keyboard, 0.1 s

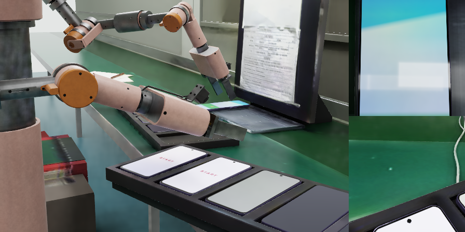R 92 215 786, 87 35 34, 37 -2 -93, 78. L 159 274 1416, 45 87 18, 38 0 -93, 78. Camera 330, 0 24 97, 100 0 0

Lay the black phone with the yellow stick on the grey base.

L> a22 r5 s6 k1
